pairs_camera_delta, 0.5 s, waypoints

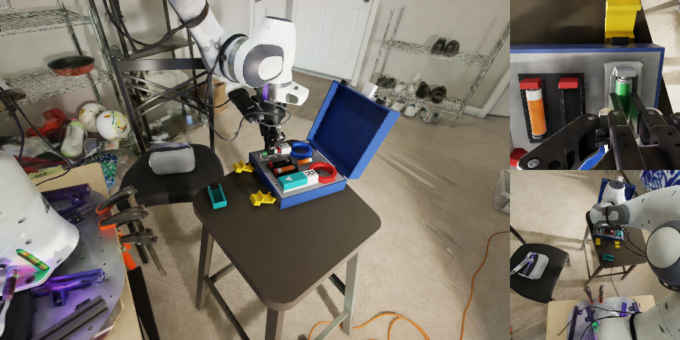R 44 -62 767, -2 78 63, -38 -59 71, 14. Camera 441, 3 -77 -64

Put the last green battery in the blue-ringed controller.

position x=+0 y=+1 z=+1 rotation rx=-0.1 ry=+0.2 rz=-0.3 grip=+15
